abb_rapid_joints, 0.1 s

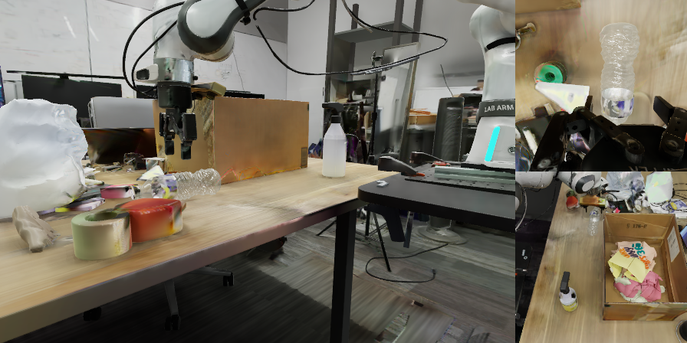R joints 48 58 -1 -69 -1 127 -40, 512 563 105, 0 0 -100, -100 3 0, 82. Camera -143 883 199, 74 -65 -18, -66 -75 0
MoveAbsJ [48.0,57.6,-0.6,-68.7,-0.9,127.2,-40.3], vmax, fine, tool0;
g_MoveTo 81.6;

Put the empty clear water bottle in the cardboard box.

MoveAbsJ [47.6,61.3,-0.5,-68.7,-0.6,130.8,-40.4], vmax, fine, tool0;
